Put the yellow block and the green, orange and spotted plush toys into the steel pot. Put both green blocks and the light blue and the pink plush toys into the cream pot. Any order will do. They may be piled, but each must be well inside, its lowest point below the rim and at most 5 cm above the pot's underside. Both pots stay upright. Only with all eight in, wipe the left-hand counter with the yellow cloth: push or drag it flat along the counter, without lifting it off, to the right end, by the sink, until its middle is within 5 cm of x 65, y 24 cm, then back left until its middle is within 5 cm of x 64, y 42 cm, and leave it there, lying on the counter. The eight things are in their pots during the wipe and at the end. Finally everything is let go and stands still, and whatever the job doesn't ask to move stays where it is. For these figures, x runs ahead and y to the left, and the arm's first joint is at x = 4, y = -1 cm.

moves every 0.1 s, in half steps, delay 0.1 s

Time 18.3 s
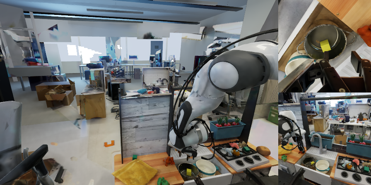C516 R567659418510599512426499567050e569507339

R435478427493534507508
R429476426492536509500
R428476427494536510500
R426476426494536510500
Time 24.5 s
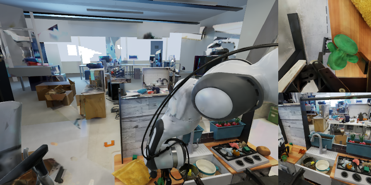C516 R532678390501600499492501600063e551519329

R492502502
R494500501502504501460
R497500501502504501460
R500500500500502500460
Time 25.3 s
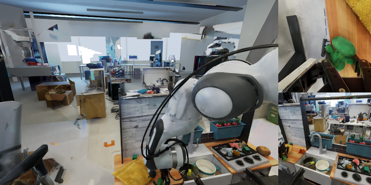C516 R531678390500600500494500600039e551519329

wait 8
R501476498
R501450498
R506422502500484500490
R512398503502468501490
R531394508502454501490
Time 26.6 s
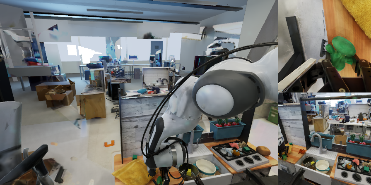C516 R530673392498600501491498600039e552515329

R547398509500448500490
R561420513499444502490
R568440516499442502490
R574458522501440503490
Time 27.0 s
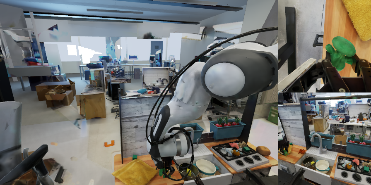C516 R536663396497600502467497594039e558507331

R575470524501438503490
R579476529502438504490
R579480532501438506490
R580480535501438506490
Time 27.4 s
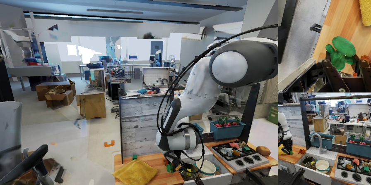C516 R547661402494600503443495582039e568504337

R581480538502438504490
R579480539502438504490
R577482540502438504490
R571486541502436504490
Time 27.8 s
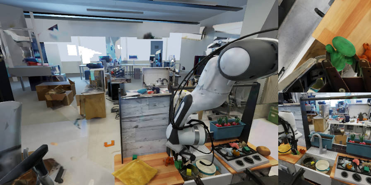C516 R558661408492600502425492565039e578503343

R570490543502436504490
R564498541501436506490
R557506537500438504490
R550524532500438504490
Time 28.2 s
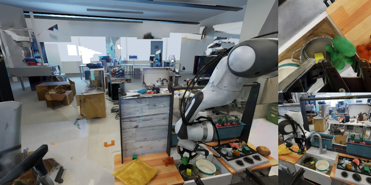C516 R570660415488599502408488538039e591504348

R547540530498438503490
R537562524498438503490
R530578519498438503490
R521592516501438503490
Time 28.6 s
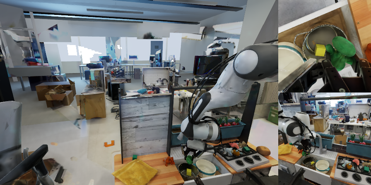C516 R576664419486599500402486515039e599508352

R516600513501438503490
R509604513499448502490
R504602512499460502490
R501578510500474500490
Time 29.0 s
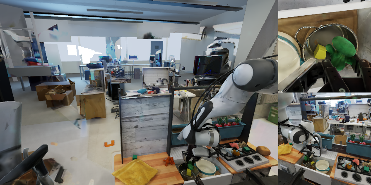C516 R578677419485599497402484490039e603519356

R497570508498482499490
R495560508498486499490
R496554509499488497490
R497550508499490497490
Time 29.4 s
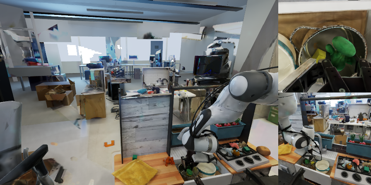C516 R577687419484599496403483485039e604529358

R501536506499490497490
R502532504499490497490
R502528504499490497490
R502526504500490496490
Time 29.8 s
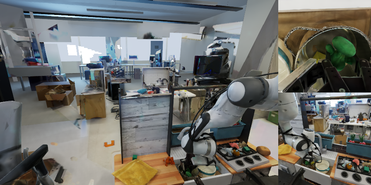C516 R577691420483598496403483485039e604534359

R501526503500490496490
R501528503500490496490
R501528503500490496490
R502526501500490496490
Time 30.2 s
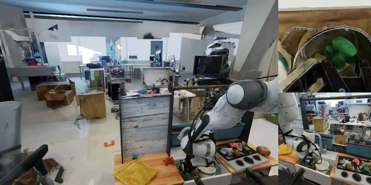C516 R576694420483598496403482485039e604536359

R504526498499490494490
R506524494499490494490
R506524494499490494490
R507524493499490494490
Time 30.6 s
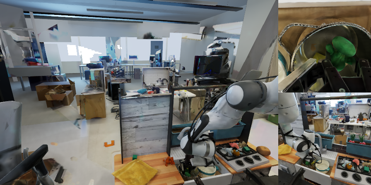C516 R576694421483598497403482484039e603537359

R507524493499490494490
R507524493499490494490
R507524493499490494490
R507524493499490494490
R507524493499490494514
R507524493499490494511
R508524491499490494511
R507520493499490494500
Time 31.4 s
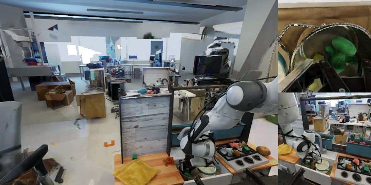C516 R576695420483598496403482484050e603538359

R507512500499492494500
R507502504500494496500
R504496505
R503494502
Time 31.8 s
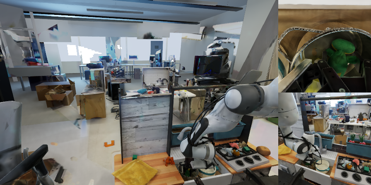C516 R576698420485599497403484480050e602540359

R504494498
R503494495
R502494494
R505468496
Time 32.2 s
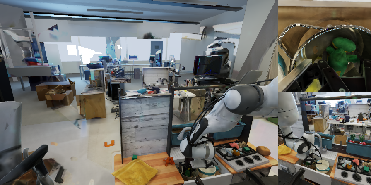C516 R576698420485599496403485480050e602539359

R508440498
R512396500
R515358495
R501332487502506501500
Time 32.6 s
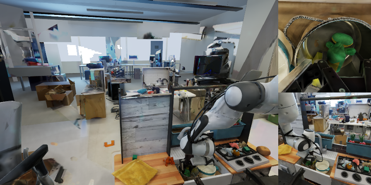C516 R577692423486599497403485479050e602535358

R490318479504510500500
R488364466503510499500
R453382462506514499500
R420396465508516498500
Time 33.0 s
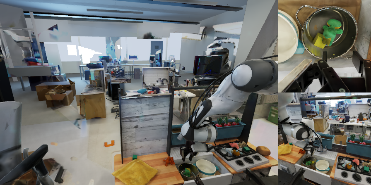C516 R576670426486599501403487479050e601517355

R400424474511518498495
R395444482513518499495
R401462488513516499500
R433478490510516499500
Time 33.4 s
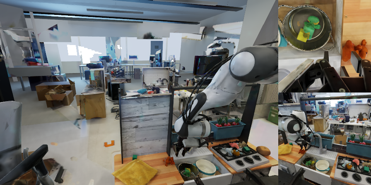C516 R561659424487599505402488483045e593509351

R438484496510516499500
R435486501510516499500
R422486507512516500500
R428486508512514500500
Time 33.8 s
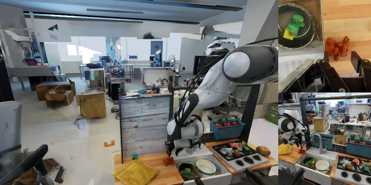C516 R549657423489599509401491486045e583508347

R421488511512514500500
R418492514512514500500
R411494516513514501500
R425500516511514502500
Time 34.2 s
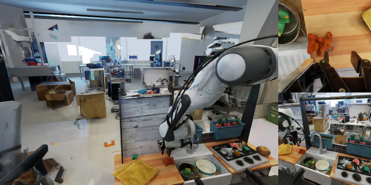C516 R537654424491599514401492488045e575508344

R423504517511514502500
R420506517511514502500
R412506519511514502500
R424508515508514503500
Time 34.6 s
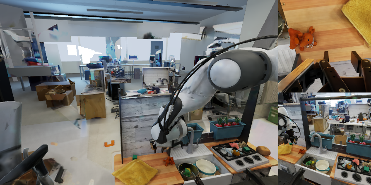C516 R527653425492598518401493491045e568510340

R420508513508514503500
R418510514507514500500
R411508516507514500500
R424510515506514502500
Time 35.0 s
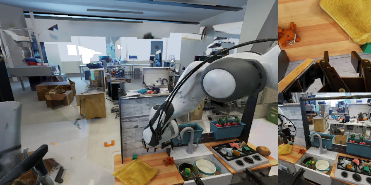C516 R513652426493597523400494494045e559514336

R424512515506512502500
R432516513506512502500
R438518515506512502500
R444520514506512502500
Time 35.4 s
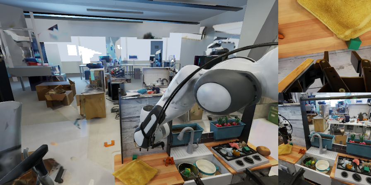C516 R502651427494596527400495496045e554519332

R450520511503512502500
R467520510503510502500
R475520510502510504500
R480520509501508503500
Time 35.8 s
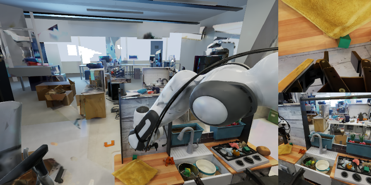C516 R496652428495596529400496497045e550523330

R481520507501508503500
R480518506501508503500
R478518505501508503500
R476520504501508503500
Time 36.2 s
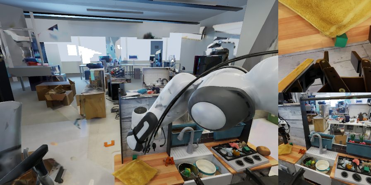C516 R494652429495595530400496498045e549525330

R481520504501508503500
R486518503501508503500
R493518503501508503500
R499516502499508502500
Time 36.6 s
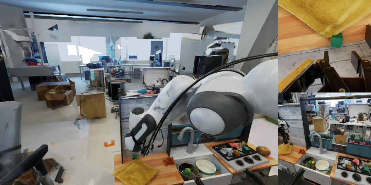C516 R491653429496595531400496498045e549527329

R500514500498508503500
R500514500498508503500
R500512500498506503500
R500510500
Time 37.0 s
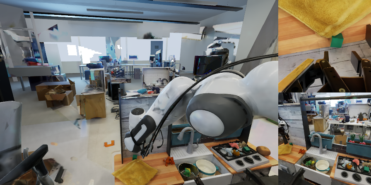C516 R491654429496595530400495501045e548528329

R499506502
hold
hold
hold
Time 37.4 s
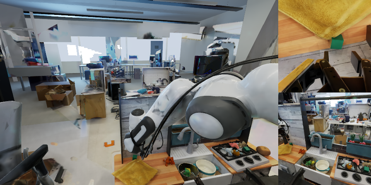C516 R491655429496595530400495502045e548529330

hold
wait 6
R498522503
R497546512496502502500
R494568520
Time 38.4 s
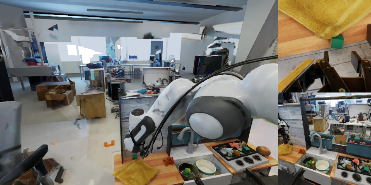C516 R491655430496595530400495502045e548531330

R493578526
R490576530
R487566525
R483544520
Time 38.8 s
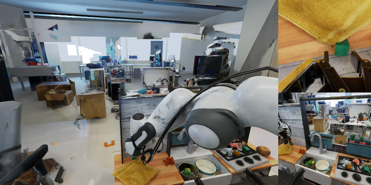C516 R492665432496596528400495503045e550539333

R482534517
R483526515
R487524513
R490524512
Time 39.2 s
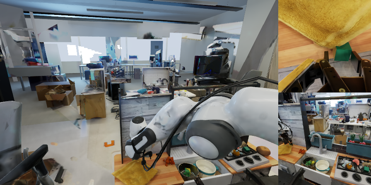C516 R491670434496596528400495503045e552548334

R491526511
R492520509
R492520509
R492518509
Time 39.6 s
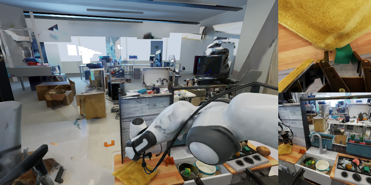C516 R491673435495596528400494503045e553552334

R493514507
R494512506
R494508506
R495506504
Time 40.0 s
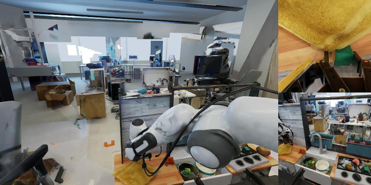C516 R490674435495596528400494503045e553554335

R495504504501502503460
R496504502501502503460
R497504501501500503460
R497504501500500500470
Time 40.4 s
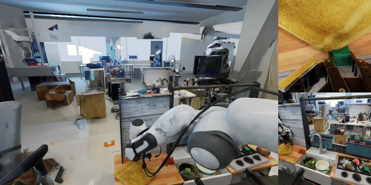C516 R490674436495596528400493503031e554555335

R500504500500500500470
R500504500500500500471
R501504498
R501504498
